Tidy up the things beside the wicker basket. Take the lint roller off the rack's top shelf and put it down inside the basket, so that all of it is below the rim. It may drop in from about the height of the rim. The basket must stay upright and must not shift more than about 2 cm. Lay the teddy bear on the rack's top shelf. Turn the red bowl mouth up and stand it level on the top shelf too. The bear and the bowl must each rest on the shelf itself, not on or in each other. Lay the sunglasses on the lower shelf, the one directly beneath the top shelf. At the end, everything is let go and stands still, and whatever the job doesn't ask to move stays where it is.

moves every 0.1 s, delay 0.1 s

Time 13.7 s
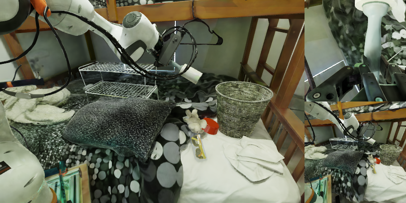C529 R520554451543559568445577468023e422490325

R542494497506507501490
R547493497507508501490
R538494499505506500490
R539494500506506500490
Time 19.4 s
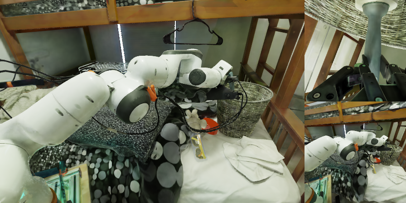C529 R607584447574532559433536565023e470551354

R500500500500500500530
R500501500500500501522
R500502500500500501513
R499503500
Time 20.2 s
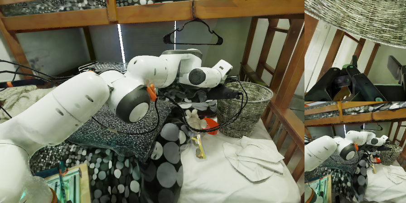C529 R607584447574532559433536565053e470551354

R500502500
R500502500
hold
hold
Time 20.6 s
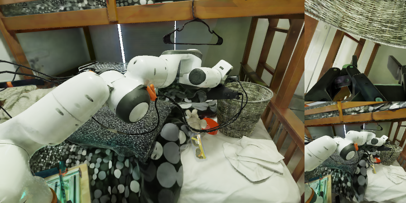C529 R607584447574532559433535565053e470551354

hold
hold
hold
hold
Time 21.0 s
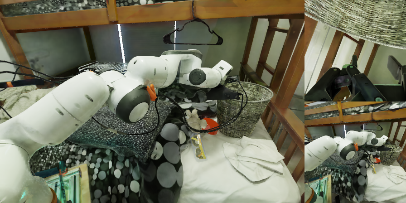C529 R607584447574532559433535565053e470551354

hold
R491499495497498501500
R482498491494496503500
R469496484489492505500
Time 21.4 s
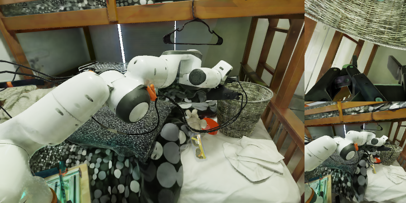C529 R606585447573533559432536564053e470550353

R458492478486490507500
R453492477485489507500
R447495472483489508500
R443499469482489509500
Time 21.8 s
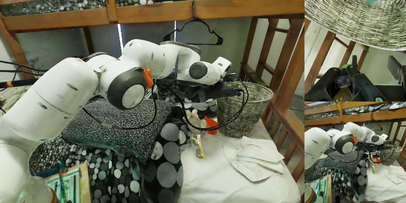C529 R599583444567542561425539554053e467535349

R445502471483490509500
R442508476484490509500
R440512481485489508500
R442514486486488507500
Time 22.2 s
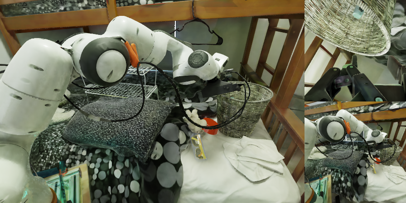C529 R587585437557557560418541539053e459520345

R445520494487488505500
R448523500489487503500
R451527505490487502500
R461520507492489500500
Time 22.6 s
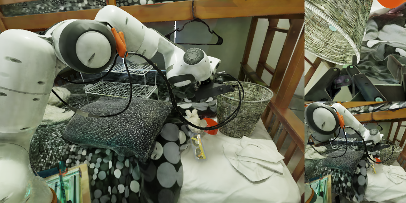C529 R574592434546568557412540525053e454512342

R465520511494488499500
R467522515494487497500
R467525518495486497500
R474519517496488497500
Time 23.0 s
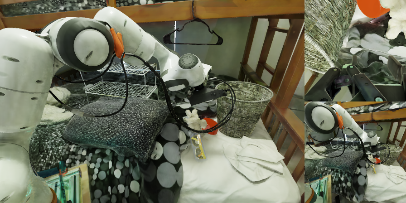C529 R564602436540573556409539514053e452512343

R477521518496488496500
R478525518496488496500
R478529520496487496500
R482525518497489496500
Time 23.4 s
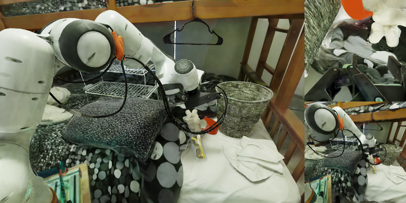C529 R556610438534576556408539503053e452512343

R486521518497490495505
R489517517498491495505
R491514516498492495500
R492511515499493495500
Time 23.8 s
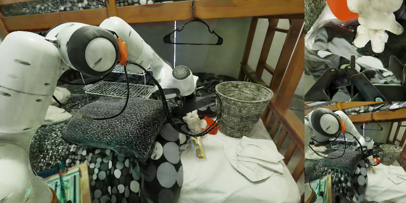C529 R550619441529578555408539494058e454515345

R494509514499494495500
R495506514500494495500
R497504513500495495500
R497503513500495495500
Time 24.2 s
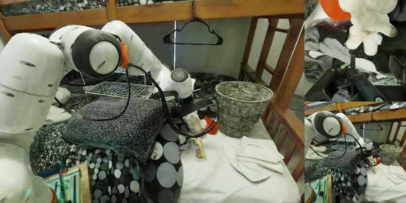C529 R547623443527579555408539489058e455516346

R498503512500495495500
R498503512500495495500
R499501512501496495500
R500499511501497496500
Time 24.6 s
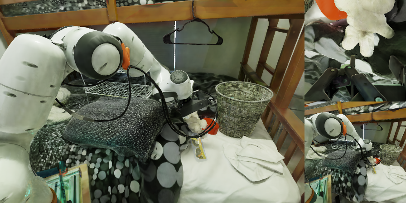C529 R546626443526580555409539487058e455517347

R501497511501497496500
R502496510501497496500
R502495510501497496500
R502495510501498496500
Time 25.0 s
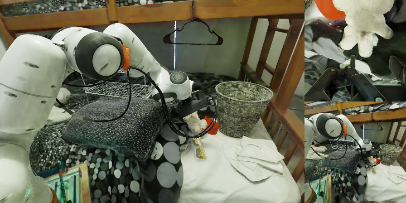C529 R545626444526580554409539486058e455517347

R502496509502498496500
R503497507501499497500
R503499505
R504500502
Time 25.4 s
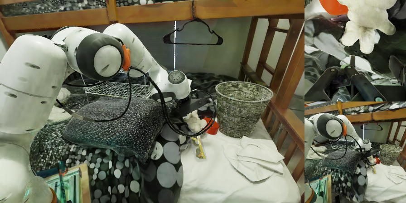C529 R545625445528579555411542484058e455517347

R503500502
R502500501
hold
hold
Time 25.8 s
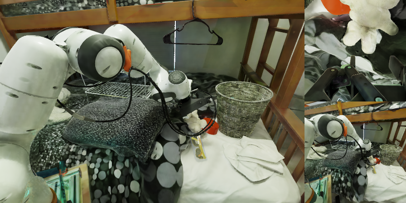C529 R546625446528578556411543485058e456518347

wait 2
R503508500501500500500
R506517500502499500500
R509527506
R511531510
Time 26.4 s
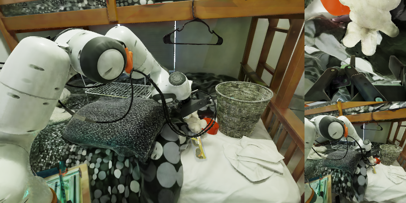C529 R546627446528578556411543484058e457520347

R512530515502500500500
R509522515
R508516515
R507512514
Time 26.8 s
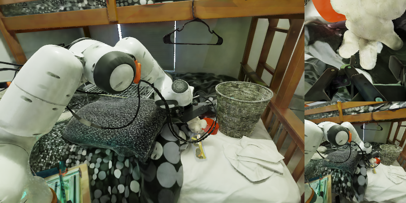C529 R549636448527578557411543484058e462527349

R506507511
R504506511
R503506511
R502506511
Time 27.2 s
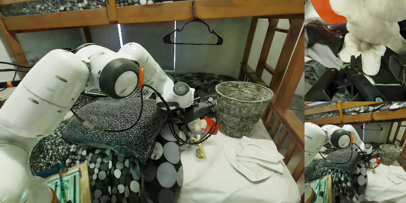C529 R551639450528577557411543486058e464531350

R501508511
R502509510
R502510510
R502508508
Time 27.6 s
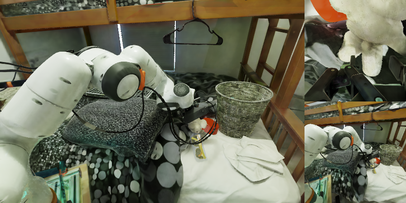C529 R551640452528577558411543485058e464533351

R501506506
R501504504
R500502503
R500501502
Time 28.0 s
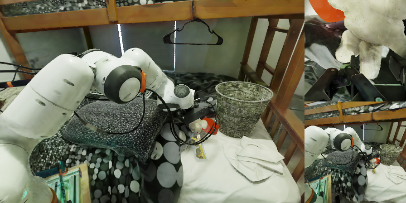C529 R552642453528576558411544485058e465535352

R499500502
R499500502
R499500501500500501460
R499500500500500501460
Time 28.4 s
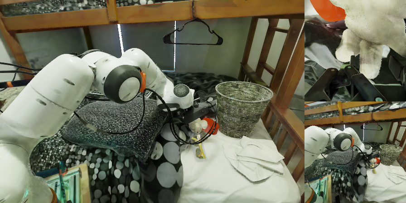C529 R552642454528577558412544485057e464535353

R499501499500500501460
R499501499500500501460
R498503498500499501463
R497503498500499501467
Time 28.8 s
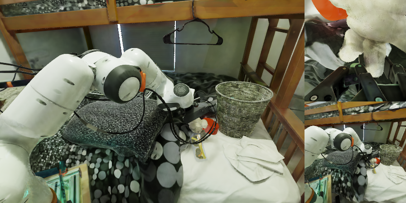C529 R552641454528576558411544485032e464535353

R497503498500499501468
R498503498500499501469
R498502498500499501469
R498502499
R498502499
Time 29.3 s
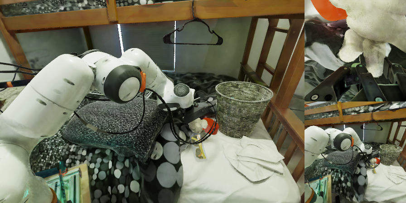C529 R552642454528577558411544485030e464535353

R498502499
R498502499
R498502499
R498502499
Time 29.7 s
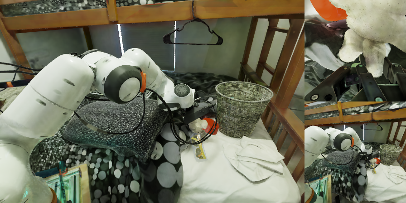C529 R552642454527577558411543485030e465535353

R498502499
R498502499
R498502499
R498501499
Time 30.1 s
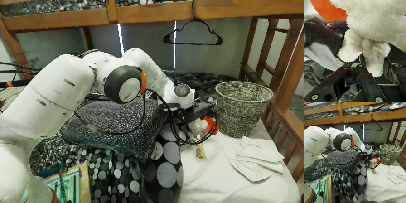C529 R552642454527577558411543485030e465535352

R498501499
R498501499
R498501499
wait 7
R499492498
R498484497
R497467494
R497450492
R494433491
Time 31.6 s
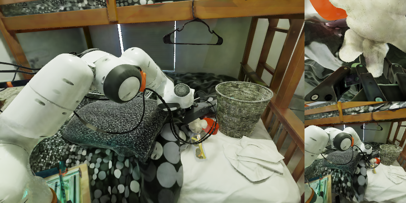C529 R551641454527577558411543484030e464533352

R492418490500500499490
R494430492
R485428491500499499490
R478427491499498500490
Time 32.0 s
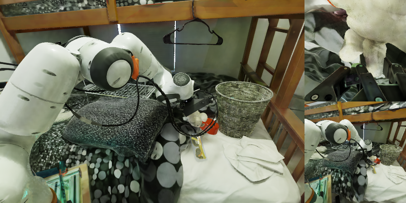C529 R549626452525577559412543482030e459523348

R470421492499496500490
R477434493
R474430493500498499490
R468429494500497499490
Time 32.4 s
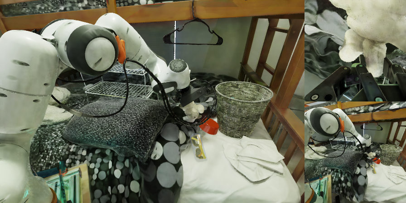C529 R541611451522578559413542476030e452512343

R461424497500496499490
R470436498
R466435500500498499490
R461435502500498499490
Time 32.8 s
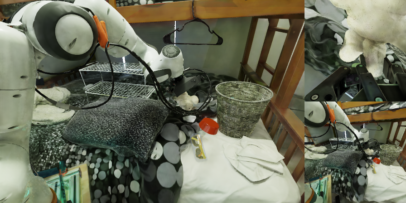C529 R530597451518578560414542471030e443503338

R453433506501498499490
R447429510501498499490
R461442506
R460443508502500499490
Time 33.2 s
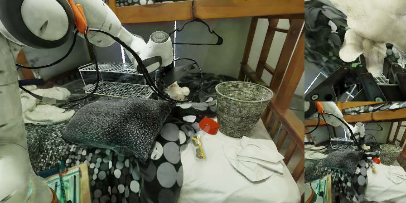C529 R516585454515579559416542466030e434497334

R457444509502499500490
R450440514502499500490
R443435518502498499490
R440433519503498499490
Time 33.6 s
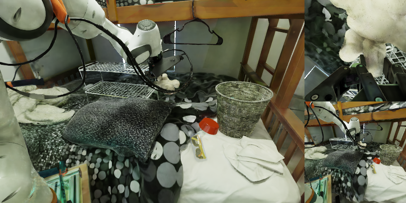C529 R502575457512580559417541462030e427493329

R439433518503498499490
R447440517503499499490
R455446516503500499490
R461451516504500499490
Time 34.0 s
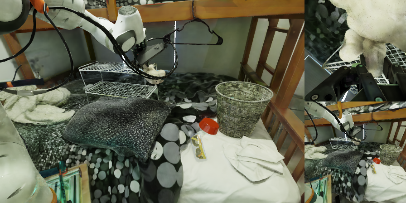C529 R483562464510580560419541458030e419490325

R475460512504501499490
R476462515504501499490
R473463519504501499490
R468461525504500499490
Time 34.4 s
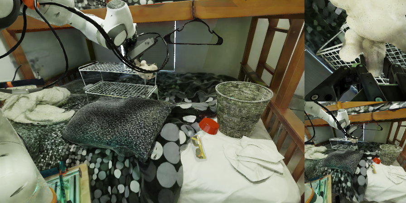C529 R473557467509579560421542456030e416489324

R474461523505500499490
R474461527506501499490
R475463531506501499490
R472463537507501499490
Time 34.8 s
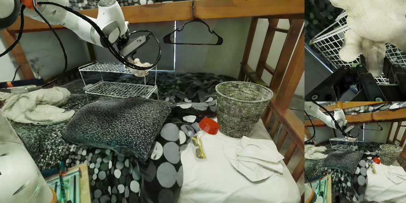C529 R463555472508579561422543454030e415489324

R478466534507501499490
R479469539508501499490
R480472544509501499490
R477473550509501499490
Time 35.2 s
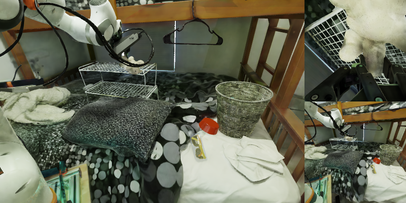C529 R454553477509578561424545453030e414489326

R482474544509501499490
R481474546509501499490
R480474548509501499490
R476474552510501499490
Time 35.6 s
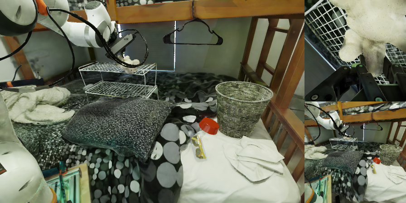C529 R446553486509577563426548453030e416491331

R481473545509501500490
R480474547509501500490
R480474548509501500490
R477474553510501499490
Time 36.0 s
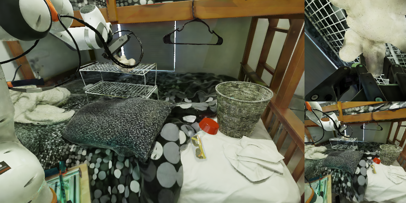C529 R438554494510575565427550453030e418494337

R482474546509501500490
R482475547510501500490
R481474549510501500490
R478474552510501499490
